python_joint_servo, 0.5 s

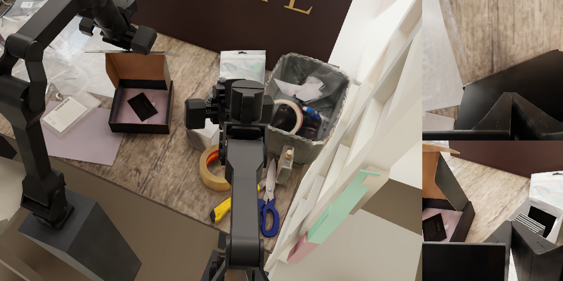R joints 18 67 47 -9 -16 1, 337 -69 219, 72 53 -45, 53 -84 -14, 0. L joints -2 108 109 -74 0 0, 416 220 195, 29 -1 -96, -3 -100 0, 0. Camera -137 -240 882, 47 19 -86, 38 -92 0
right.servo_j([0.314, 1.164, 0.817, -0.149, -0.280, 0.010])
right.gripper.move(0.000)
left.servo_j([-0.027, 1.890, 1.901, -1.290, 0.002, 0.005])
left.gripper.move(0.000)

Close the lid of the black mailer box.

left.servo_j([-0.051, 1.775, 1.708, -1.203, 0.000, 0.007])
